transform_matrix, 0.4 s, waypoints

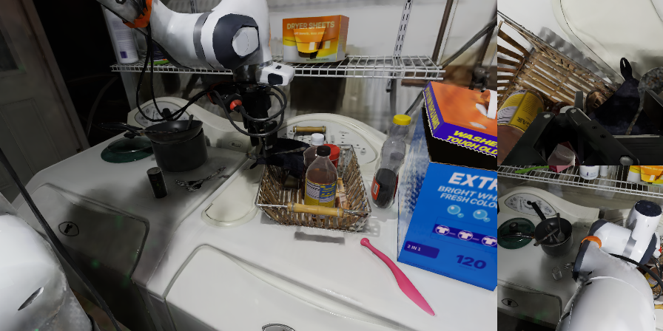R 514 -90 158, 7 -3 -100, 58 82 2, 60. Camera -18 -371 463, 74 45 -51, 49 -87 -6
matrix: -0.814 0.576 0.069 0.514 0.576 0.817 -0.025 -0.090 -0.071 0.019 -0.997 0.158; gripper: 0.060

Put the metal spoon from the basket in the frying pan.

matrix: -0.655 0.756 0.004 0.557 0.756 0.655 -0.001 -0.087 -0.003 0.003 -1.000 0.156
